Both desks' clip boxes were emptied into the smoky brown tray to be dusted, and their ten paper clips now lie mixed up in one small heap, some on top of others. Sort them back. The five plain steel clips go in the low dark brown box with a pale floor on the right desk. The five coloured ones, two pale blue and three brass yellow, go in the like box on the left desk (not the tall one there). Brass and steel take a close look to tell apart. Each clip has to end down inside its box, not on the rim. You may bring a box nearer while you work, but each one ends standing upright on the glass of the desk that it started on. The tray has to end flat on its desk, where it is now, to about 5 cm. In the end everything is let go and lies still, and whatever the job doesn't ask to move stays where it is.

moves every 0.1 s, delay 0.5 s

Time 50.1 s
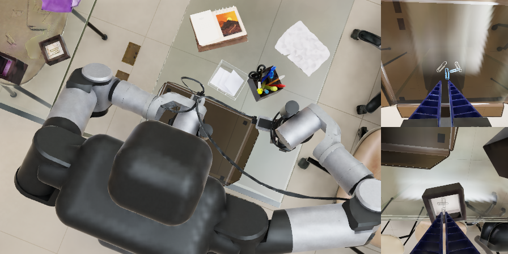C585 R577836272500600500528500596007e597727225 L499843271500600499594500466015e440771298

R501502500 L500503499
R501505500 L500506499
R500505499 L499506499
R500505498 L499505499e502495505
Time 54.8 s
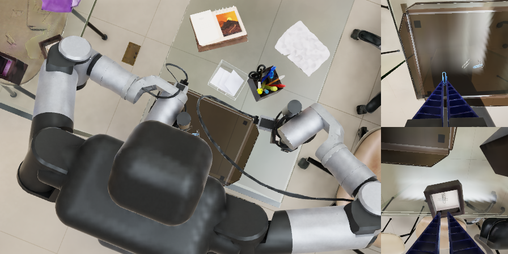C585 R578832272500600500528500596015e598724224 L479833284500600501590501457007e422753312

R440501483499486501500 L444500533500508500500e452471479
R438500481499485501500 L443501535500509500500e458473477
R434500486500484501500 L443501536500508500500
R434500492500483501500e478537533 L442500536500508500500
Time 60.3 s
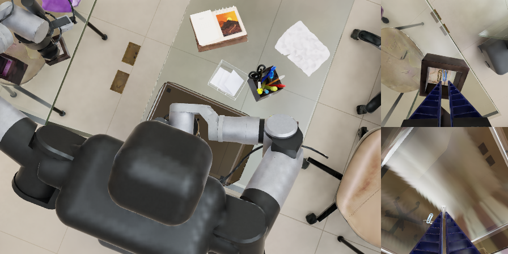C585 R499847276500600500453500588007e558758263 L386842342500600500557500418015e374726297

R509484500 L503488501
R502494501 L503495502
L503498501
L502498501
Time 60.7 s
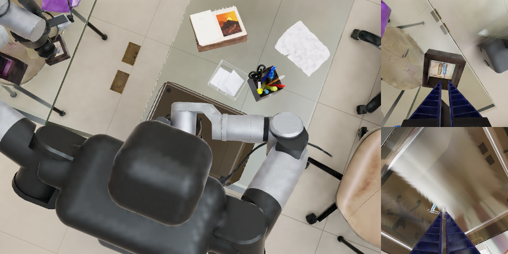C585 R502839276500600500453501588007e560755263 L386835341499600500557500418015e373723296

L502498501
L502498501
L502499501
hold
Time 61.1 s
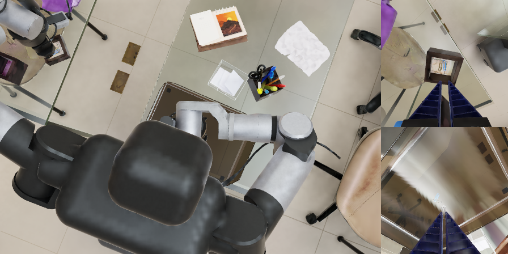C585 R504835276500600500453500588007e564752263 L386833341500600500557500418015e373720295

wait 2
R507498499500503500500 L506500497500501500500
R515497499500505500500 L513500493500503500500
R529497486500508500500 L529501482500505500500
R539497473500511500500 L542501474500505500500
R545499461499512500500 L554502467499507499500
R546500457499513501500 L556501465499508499500
R552500461499514501500 L559501463499509499500
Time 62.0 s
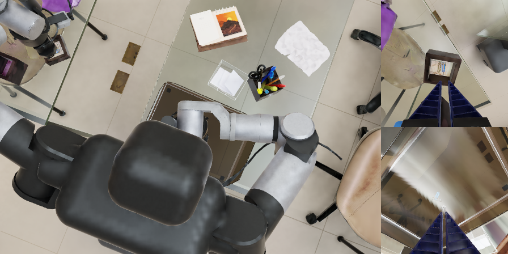C585 R507834277501600500456500590007e568751260 L389832340500600500556500417015e373720295

R556500469500515501500 L558501464499510500500
R559501491500516500500 L558501464499511499500
R560501508499517500500 L558500465500510499500e518534513
R560500528501517499500e510478476 L557500465500510500500e524540514
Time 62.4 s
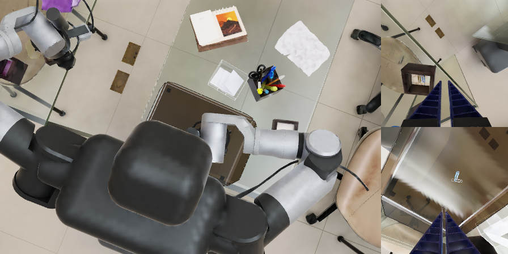C585 R526833264501600501473500596007e582745247 L408832329499600501550501413015e374721297

R557501537501516499500e505488488 L559501464499510499500
R550502534501516500500 L558500465499511499500
R548503529501515499500 L557500465500511499500
R539505517500512499500 L556500466500510500500
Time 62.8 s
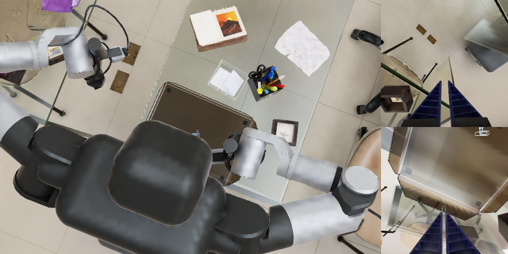C585 R552833260499600500498500600007e595734229 L434833314499600501536501407015e383732303

R533507509500511499500 L556500466500510500500
R522506502500507500500 L556501468500510500500e561529502
R515505500500504500500 L555502467500509500500
R506503499 L555505468500508500500
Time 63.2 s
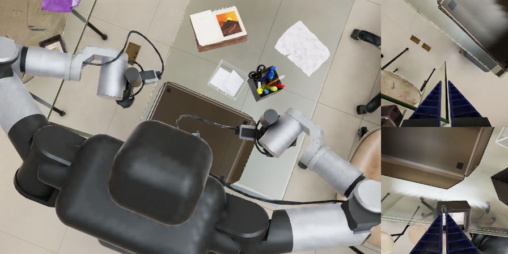C585 R571834272500600500519500598007e597730224 L458833300500600500523500403015e399747308

R502502499 L555507468500508500500
L547513473501506501500e557504489
L540517477501506501500e549500488
L527521486501505501500
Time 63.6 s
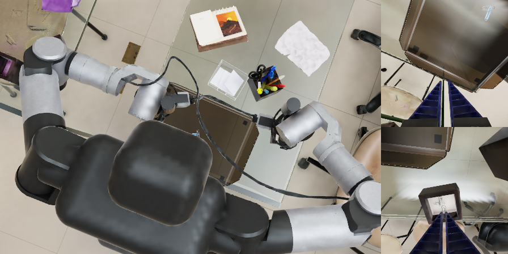C585 R579835274500600500528500596007e597729224 L478833288500600500511500401015e421756310

L518523490500504500500
L509519495
L505513495500502501500
L502507498e506497500
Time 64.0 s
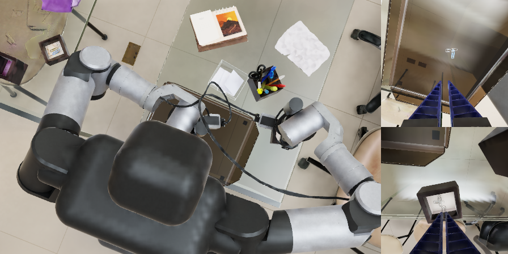C585 R579836274500600500528500596007e597729224 L499837276500600500501500400015e442761305

L500503499e503496502
hold
hold
hold
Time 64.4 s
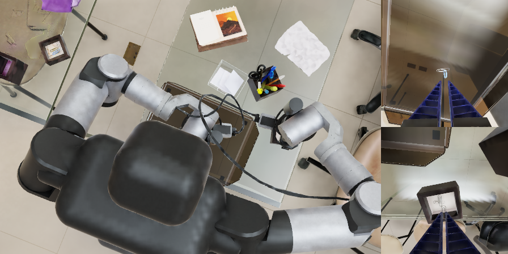C585 R579836274500600500528500596007e597729224 L504844273500600500497500400015e450762302

hold
hold
hold
R500502500 L500503501
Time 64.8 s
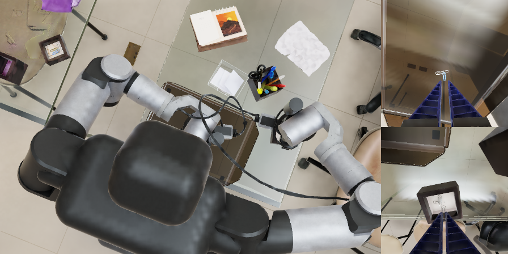C585 R579836274500600500528500596007e597730224 L504844273500600500496500400015e451762302

R500505500 L500505501
R500505500 L500505500
R500505500 L499504499
R501505500 L500503498
R500505500 L500502499
R500505500 L500502499
R500505500 L500502498
R501505499 L500502498
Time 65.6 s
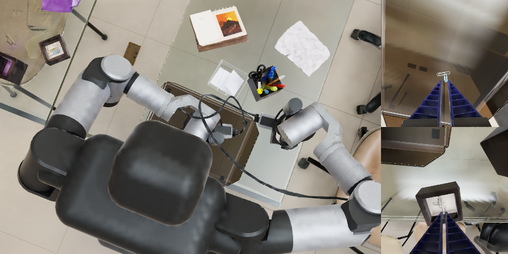C585 R579838274500600500528500596007e597731224 L504846273500600501496501400015e451762302

R500505500 L500502498
R500505500 L500502499
R500505500 L500502499e502497502
R500503499 L500502499e502496502
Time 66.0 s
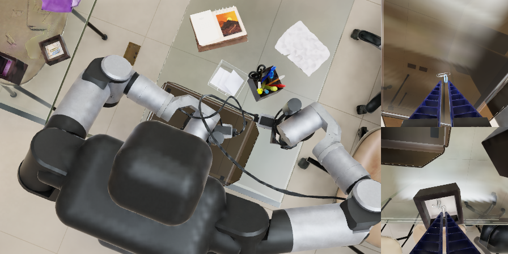C585 R579840274500600500528500596007e597732225 L504846273500600501496501400015e451762302

L500502500
L500502500
L500500500
hold
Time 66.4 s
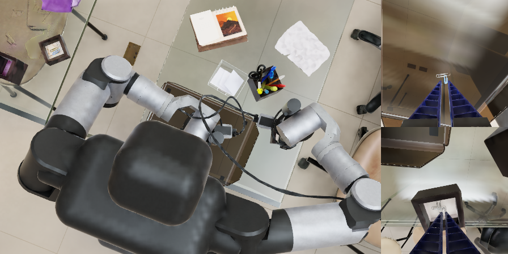C585 R579842274500600500528500596007e596733225 L504847273500600500496500400015e451762302

hold
hold
R500500500500500500508 L500500500500500500492
R500500500500500500508 L500500500500500500492
R500500500500500500505
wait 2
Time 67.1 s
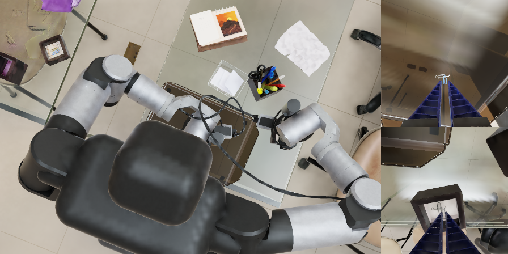C585 R579842274500600500528500596007e596733225 L504847273500600500496500400015e452762302

hold
R500496500 L500496500
R500492500 L500492500
R501484501 L497483501
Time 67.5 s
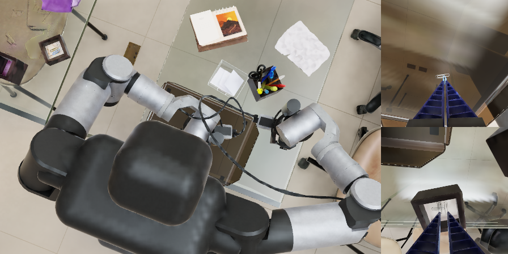C585 R579842274500600500528500596015e596733225 L504847273500600500496500400005e452762302

R500479502 L494476503
R500479503 L492473505
R499481502 L490473506
R500489502 L494483503
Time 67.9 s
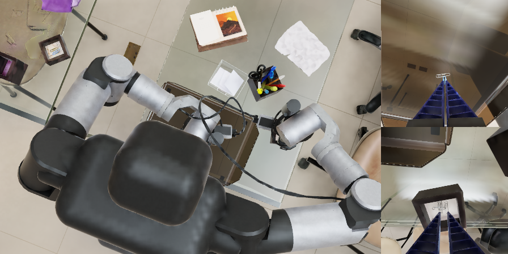C585 R579841273500600500528500596015e596732225 L504846273499600501496501400005e451761303

R500496502 L499494500
L501499498
L501499499
hold
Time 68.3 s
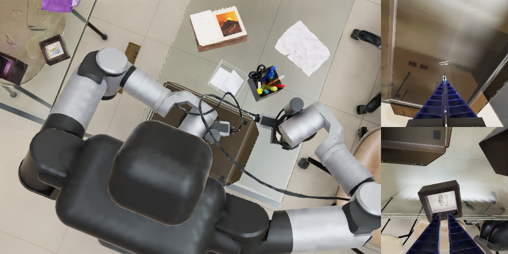C585 R579833274500600500528500596015e597728223 L500836276499600501497501400005e449757306

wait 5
L493497504500499500500
L487495507500498500500
L470495518500496500500
L456496524499495500500
L446498530500494500500
L443499531499495500500
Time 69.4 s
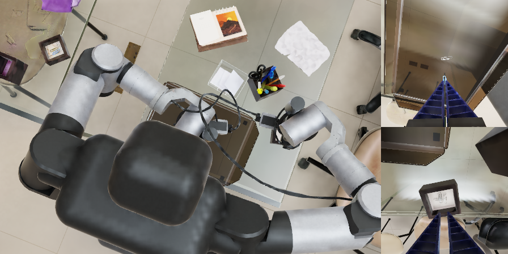C585 R579832274500600500528500596015e597727223 L498834277500600501497501400005e443755309

R493500500500504500500 L441500532499494500500
R486501500500508500500 L441500533500493500500
R469501494500512500500 L441501532500493500500
R456500487500515500500 L441501532500492500500
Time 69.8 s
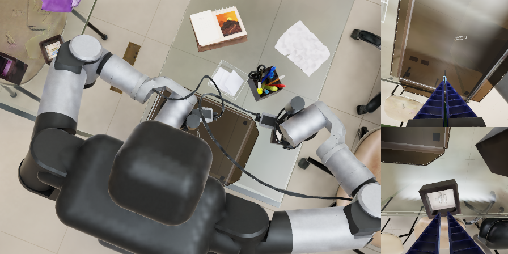C585 R579832274500600500528500596015e597727223 L480833288500600501504501400005e425750313

R445501480500517501500 L441501532499491500500
R444501476500520501500 L441500533499491500500
R441501481500521501500 L440501536500491501500e460474475
R439500488499522501500 L439501536501491501500e467477476
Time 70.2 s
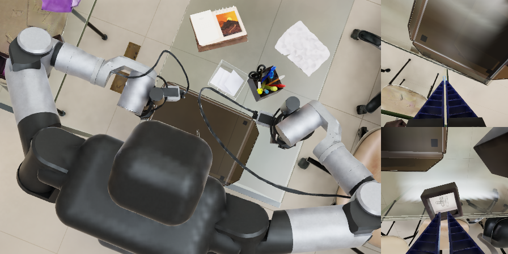C585 R574832274501600500540499591015e597730225 L459833300500600501512501401005e403742312

R439500500500522501500e475543527 L439501535500490500500
R441500510500523501500e468543530 L438501536500491500500
R442503516500524501500 L438502537501492501500
R446505521500524500500 L438502536501492501500
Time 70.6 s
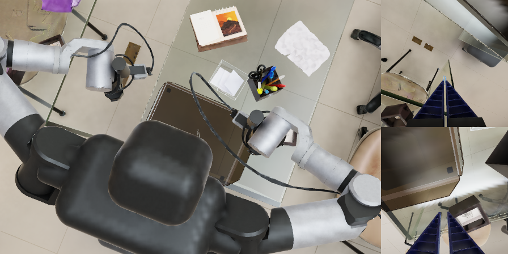C585 R552833266501600501566499575015e593738230 L435833314500600500522500402005e384729305

R454512518501522500500 L444502532500492501500
R461518513501520500500 L448503530501492501500
R473522503499517500500e477512511 L460505524501494501500
R481522499499515500500e484508507 L467507518500495501500
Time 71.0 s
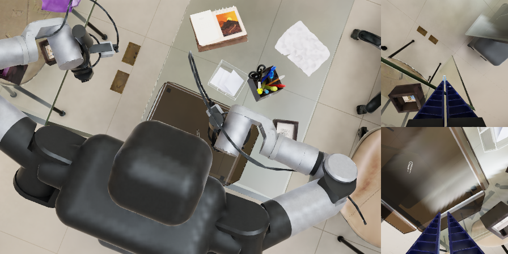C585 R524833269500600500590500544015e579755243 L409833330501600499533499406005e375721298

R490516500500510499500 L480507510500497501500
R493511499500506500500 L485505506
R497506499 L493503502e499507498
R499502498 L496501500e498505497
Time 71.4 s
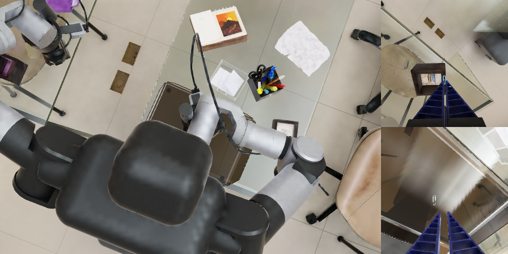C585 R510839274499600500598500520015e568763250 L392834340500600500540500409005e373720296

L498501499
L498501499
L498501499
L498501499
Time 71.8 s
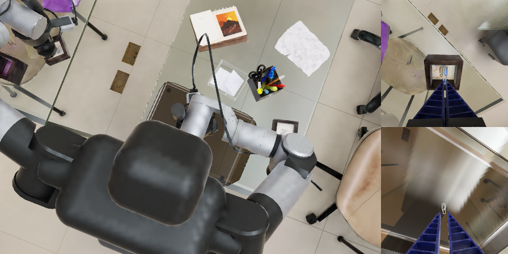C585 R508844274500600500600500510015e564765251 L386836343500600500543500410005e374723296

hold
hold
hold
hold
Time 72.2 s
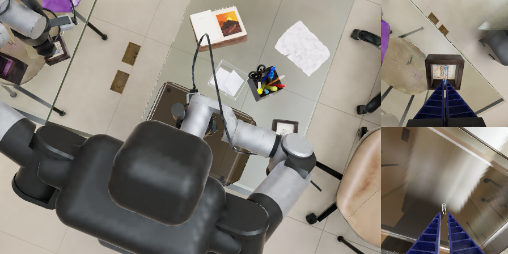C585 R507844274500600501600500509015e564765251 L386836343500600500543500410005e373724296

R501503500 L499502500
R501505500 L499505500
R501505500 L499505500
R501503501 L499505500
R501503501e501495505 L499506499
R500503500e501494506 L499506499
R501502501 L499506499
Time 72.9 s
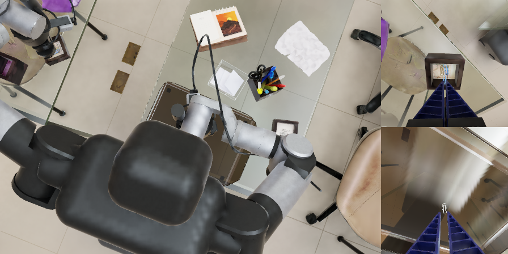C585 R507845273500600501600500509015e564765251 L386837343500600500543500410005e373725296

L499506500
R500501501 L499505500
R500501501 L499505500
R500502501 L500506500
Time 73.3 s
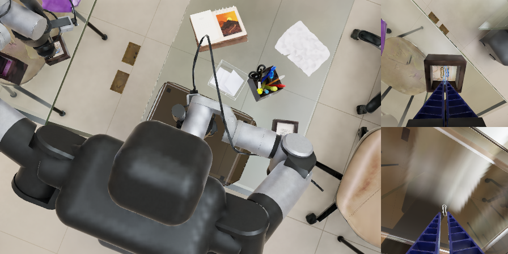C585 R508846273500600501600500509015e565765251 L386839343500600500543500410005e374726296

L500506499
R500502501 L499503499
R500502501
R500502500
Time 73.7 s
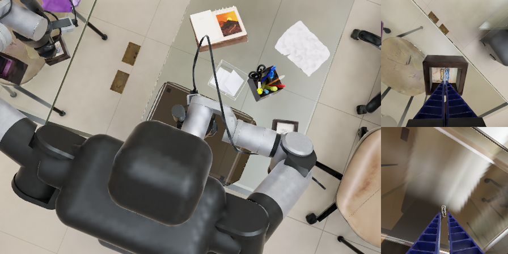C585 R508846273500600500600500509015e565764252 L386841343500600500543500410005e374728297

R499502500
R499503500
R500503500
R500500500
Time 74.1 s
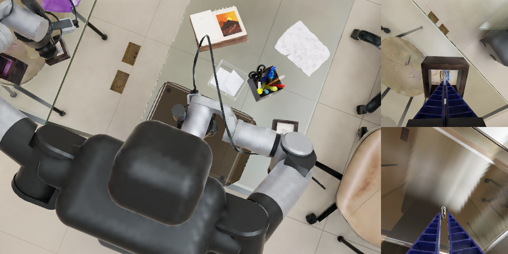C585 R508847274500600501600500509015e564764252 L386842343500600500543500410005e375728297

hold
hold
hold
R500500500500500500493 L500500500500500500510
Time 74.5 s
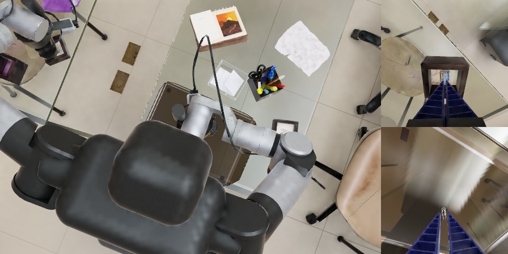C585 R508847274500600501600500509015e564764252 L386842343500600500543500410005e374728297

R500500500500500500493 L501500500500500500510
L501500500500500500507
hold
hold
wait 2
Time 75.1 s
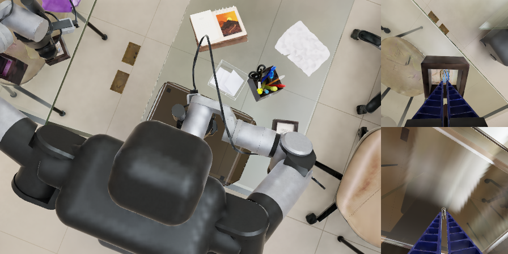C585 R508847274500600501600500509007e564764252 L386842343500600500543500410014e374728297

R500496500 L500496500
R500492500 L500492500
R504483500 L500484501
R508476501 L502479502
R511473502 L502479502
R513474502 L502482501
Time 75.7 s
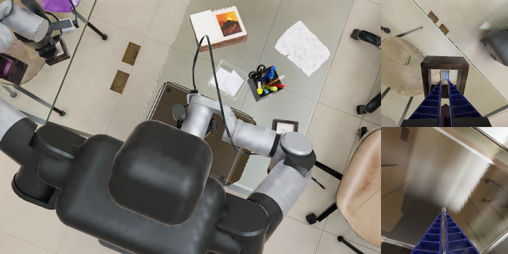C585 R508847274500600500600500509007e565764252 L386842342499600500543500410015e374727296

R508484502 L502489501
R502494502e504491504 L502495502
Re502494504 L501499501
hold
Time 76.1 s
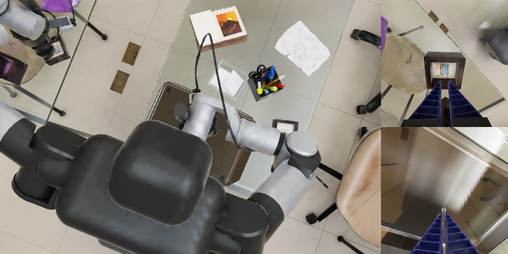C585 R511839273500600500600500509007e568761252 L385835342499600500543500410015e373724296

hold
hold
hold
hold
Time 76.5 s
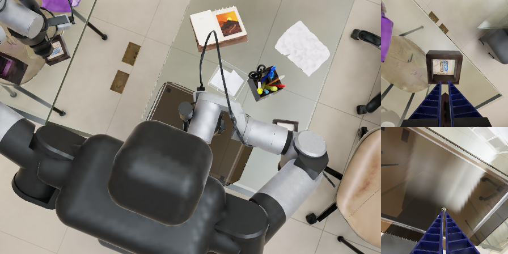C585 R513835274500600500600500509007e570758253 L385833342499600500543500410015e373721295

R502493500500504500500
R504486499500508500500
R512468501500512500500
R518454501500514500500e522469501
R537458503502516500500e535461488
R552469503502516500500
R562485500500517500500
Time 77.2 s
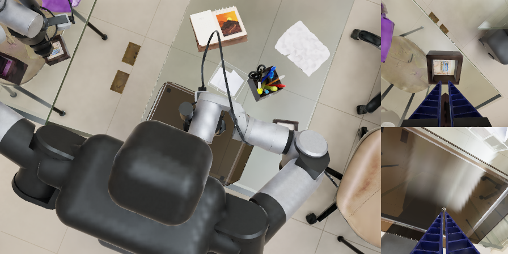C585 R514830273500600500600500501007e574753252 L386832343500600500543500410015e373721295

R564495500500516501500
R567500499500515500500
R567501499500514499500
R565510499500511500500
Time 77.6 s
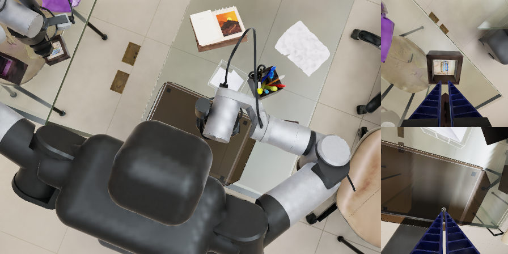C585 R528816274500600500598500480007e583744246 L386832343500600500543500410015e373721295

R564518499500510500500
R549531498499508500500
R533539498499506500500
R519538497499503500500
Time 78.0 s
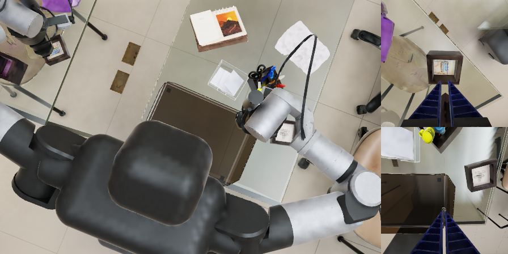C585 R558816274500600501592501460007e595733228 L386832343500600500543500410015e373721295

R515531497e496520497
R509521499e496516498
R506513499
R503506500
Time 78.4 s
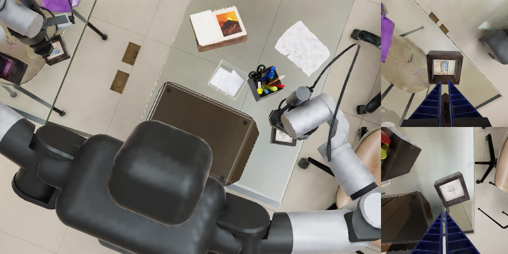C585 R574826274500600501588501452007e597732221 L386832343500600500543500410015e373721295

R501503499
hold
hold
hold
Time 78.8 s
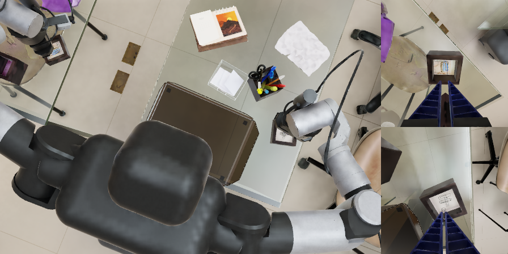C585 R579835274500600500587500451007e596738220 L386832343500600500543500410015e373721295

R499506500 L497494498
R498511500 L494488497
R499513499 L485484492
R500513499 L477483487
R500510499 L474484488
R500507499 L478487489
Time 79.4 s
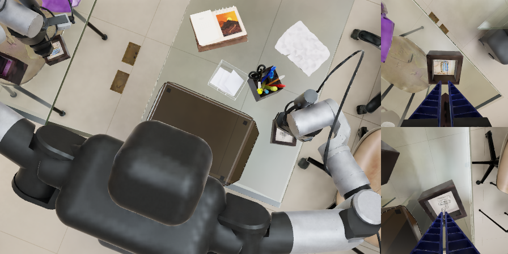C585 R579837274500600500587500451007e595739220 L385830343500600500543501410015e372719294

R501504500500501500508 L486492491
R500501500500501500508 L491495493
R500496500500500500506 L496499495
R500492500 L498501497
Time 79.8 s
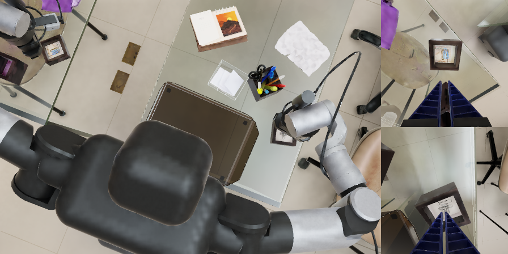C585 R578841274500600500587500451007e595741221 L377824340500600500543500410015e370713291

R500484501 L500502497
R500478502 L499502498
R498477500 L499502498
R497480497 L499502498
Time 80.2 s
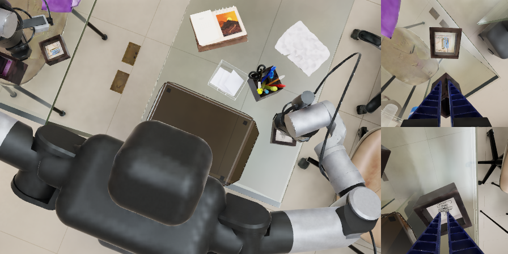C585 R579842273500600500587500451014e595741221 L373821338500600501543501410015e369709289

R490476484 L500502498
R484471474
R482476472
R484483477
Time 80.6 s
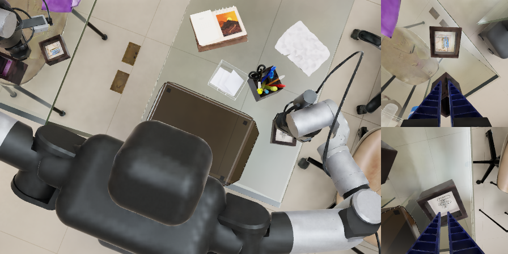C585 R579835273500600500587500451015e596737219 L373821338500600500543501410015e369708288

R490488485e501492488
R493491490
R497495496
R499498498
